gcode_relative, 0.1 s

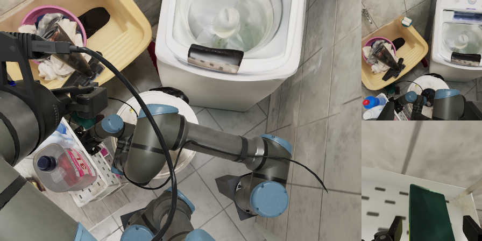R 428 442 616, -2 74 -67, 88 33 33, 77. L 358 151 1530, 46 -16 -87, -34 -94 0, 87. Camera 184 20 1970, 15 -5 -99, -31 -95 0

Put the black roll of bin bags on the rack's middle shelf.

T1 G91 G1 X-0.2 Y0.0 Z-0.3 A0.0 B0.0 C0.0 S76.7
T2 G91 G1 X0.0 Y0.0 Z0.0 A0.0 B0.0 C0.0 S87.0
